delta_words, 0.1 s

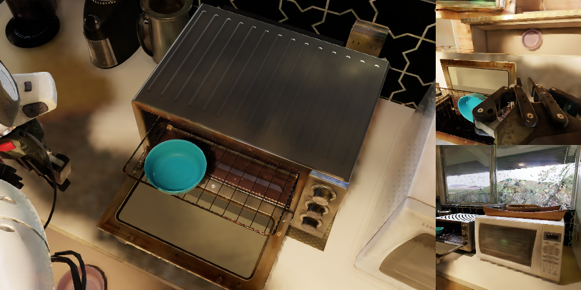R -275 672 355, 21 97 -10, -87 23 43, 20. Camera 1145, 0 84 54, 100 0 0

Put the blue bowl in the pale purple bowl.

R right 43 up 12 away 19 tipnear 2 ccw 1 tipright 2 open 1
